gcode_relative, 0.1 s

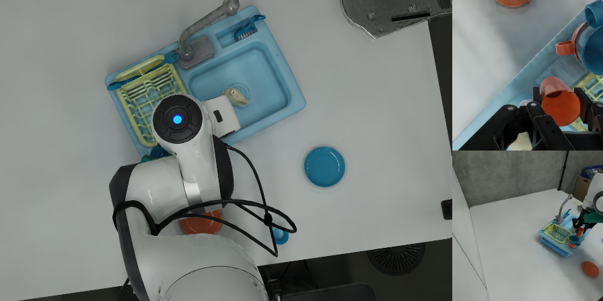R 557 14 176, -1 0 -100, 50 86 0, 42. Camera 459 -38 1154, 7 -1 -100, -17 -99 0

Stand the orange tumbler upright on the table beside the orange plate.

G91 G1 X-9.5 Y-4.4 Z0.0 A0.1 B-0.2 C3.4 S2.2
